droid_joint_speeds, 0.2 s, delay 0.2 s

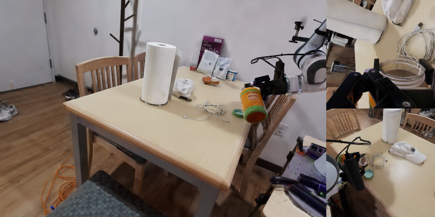R joints -6 2 -36 -159 99 113 87, 424 -107 142, 80 49 -35, -6 -51 -86, 63. Camera 137 826 408, 58 -69 -43, -71 -69 14

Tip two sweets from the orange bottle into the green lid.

[0.06, 0.24, 0.10, 0.08, 0.19, 0.13, 0.67, 0.75]
